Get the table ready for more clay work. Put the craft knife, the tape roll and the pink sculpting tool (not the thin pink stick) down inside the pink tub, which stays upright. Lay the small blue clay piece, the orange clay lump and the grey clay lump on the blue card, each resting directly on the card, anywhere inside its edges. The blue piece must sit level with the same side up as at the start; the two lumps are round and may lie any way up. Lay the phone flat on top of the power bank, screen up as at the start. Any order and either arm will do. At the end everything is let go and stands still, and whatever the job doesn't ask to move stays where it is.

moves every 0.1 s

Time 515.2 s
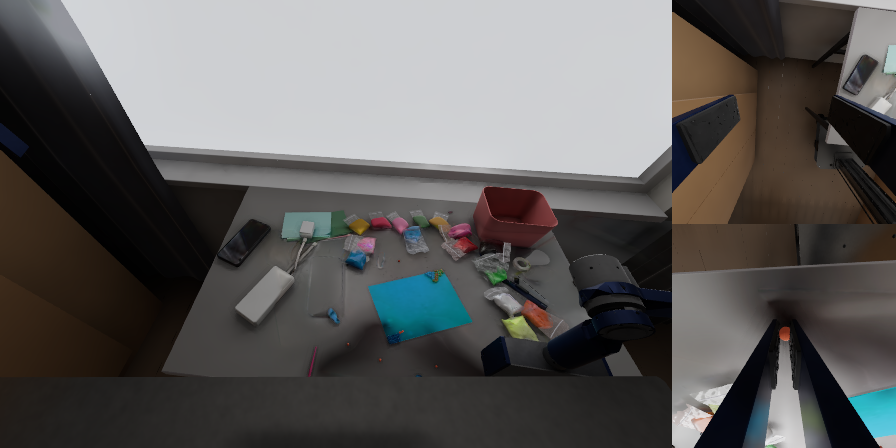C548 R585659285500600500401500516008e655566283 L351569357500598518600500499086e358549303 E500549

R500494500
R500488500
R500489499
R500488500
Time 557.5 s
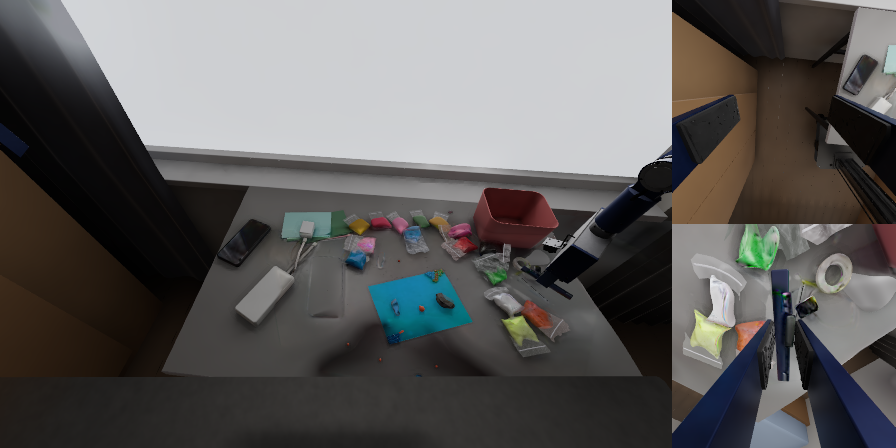C548 R625643337499600500576500565018e660557276 L351569357500598518600500499086e358549303 E500549

R502479526501487499490e491494516
R502473532502483500490e489491519
R501471531502483499490e488489518
R500472526502485499490e489489517
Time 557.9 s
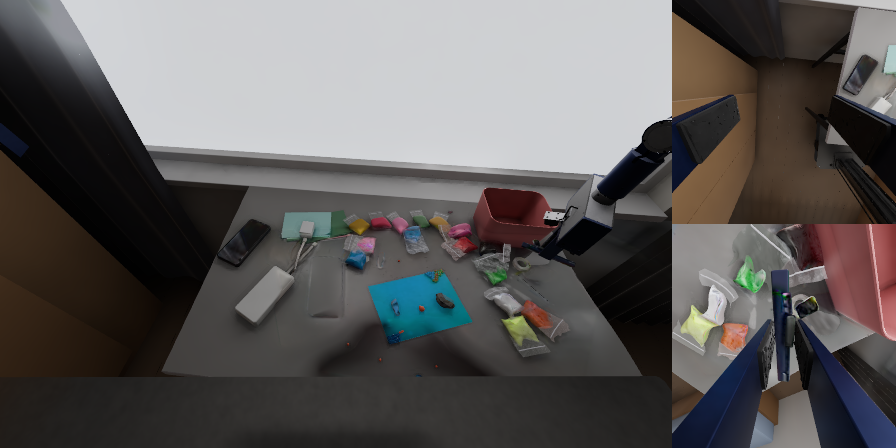C548 R625632350500600503558498582018e656554283 L351569357500598518600500499086e358549303 E500549

R499481517501490500490e493492510
R499493507500497500490e497497505
R499499501
hold
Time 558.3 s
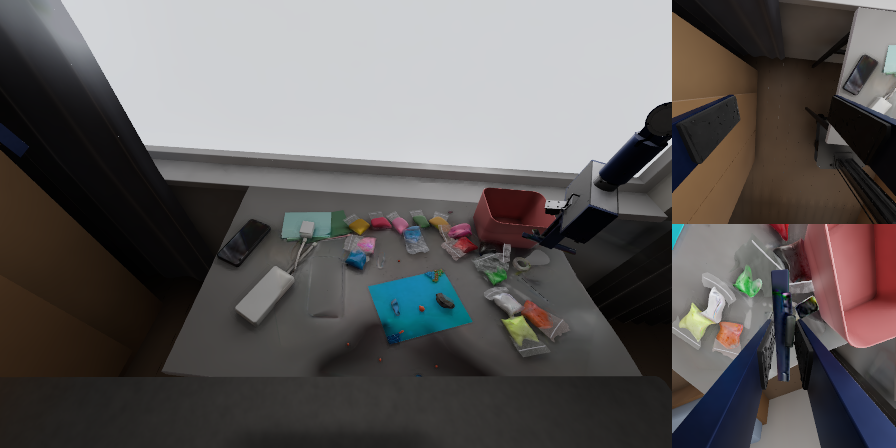C548 R625628353500600504553497585018e654552286 L351569357500598518600500499086e358549303 E500549

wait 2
R501499504501499500490e499500502
R501497515502497500490e494500507
R502496528503494500490e488500515
R502495538503491499490e482499521
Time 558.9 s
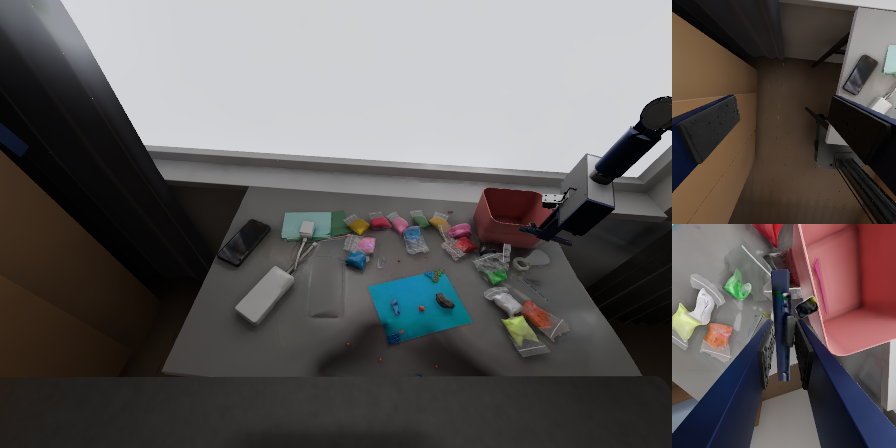C548 R626628361500600506547495588018e650552290 L351569357500598518600500499086e358549303 E500549

R501494543503489499490e477499525
R501494542503489499490e474498525
R499495539503488499490e472497525
R497498532501488499490e472496523
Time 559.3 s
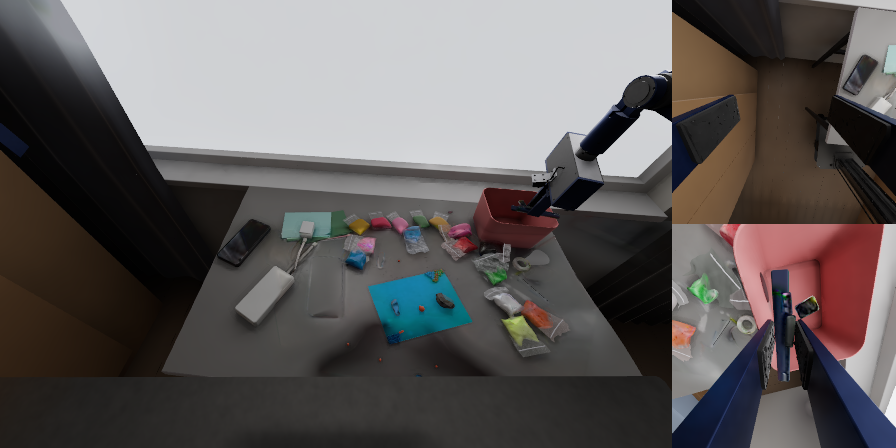C548 R627626378500600510530490595018e640551300 L351569357500598518600500499086e358549303 E500549

R496500526500489499490e471496521
R495500519500490499490e474496517
R496501512499492499490e481497512
R497501507499495499490e487498508
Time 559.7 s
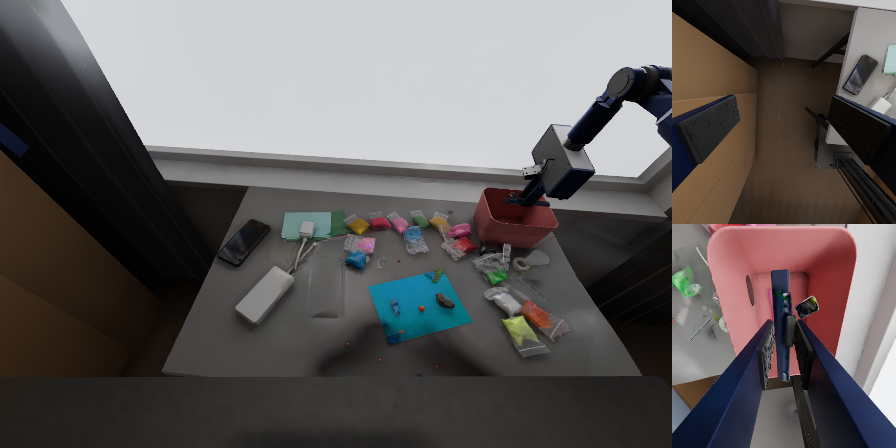C548 R625626386501600509517491598018e630550307 L351569357500598518600500499086e358549303 E500549

R497500502e495499503
hold
hold
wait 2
R500517502e499509501
